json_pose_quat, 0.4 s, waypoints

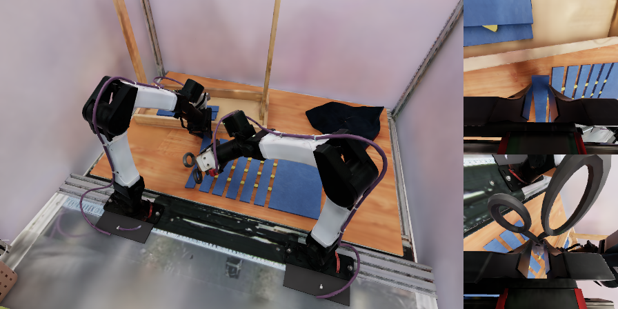R 155 114 140, -29 82 -49, 42 57 71, 26. L 354 171 44, 46 -27 -85, 1 -95 31, 35. Camera -325 -133 810, 61 18 -77, 28 -96 0
{"right": {"position": [0.155, 0.114, 0.140], "rotation": [0.235, -0.126, -0.854, -0.448], "gripper": 0.026}, "left": {"position": [0.354, 0.171, 0.044], "rotation": [0.149, 0.960, 0.043, 0.234], "gripper": 0.035}}

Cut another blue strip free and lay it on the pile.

{"right": {"position": [0.161, 0.116, 0.140], "rotation": [0.232, -0.127, -0.854, -0.447], "gripper": 0.000}, "left": {"position": [0.357, 0.171, 0.045], "rotation": [0.148, 0.958, 0.041, 0.241], "gripper": 0.020}}
